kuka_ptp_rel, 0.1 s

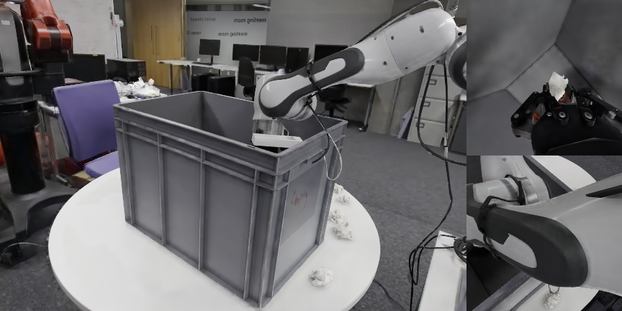R joints 29 27 -20 -98 29 114 39, 602 192 211, -18 27 -95, 69 72 7, 44. Camera 185 886 649, 56 -74 -37, -78 -62 5

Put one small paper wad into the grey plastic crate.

PTP_REL {A1 -0.60, A2 0.95, A3 0.61, A4 -0.78, A5 1.33, A6 1.54, A7 -1.29}
GRIP(4.8)
